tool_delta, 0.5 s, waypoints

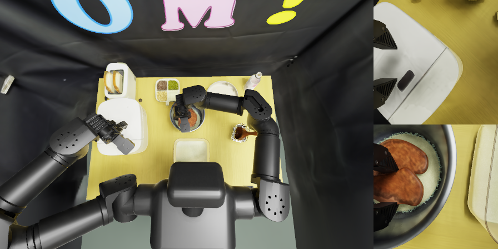R -49 981 228, 0 100 0, -99 0 -13, 49. L -339 757 114, -18 97 18, -70 0 -71, 49. Camera 1029, -2 98 19, 100 2 0

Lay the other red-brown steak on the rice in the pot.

R500497505500500500511 L500500500500501501501
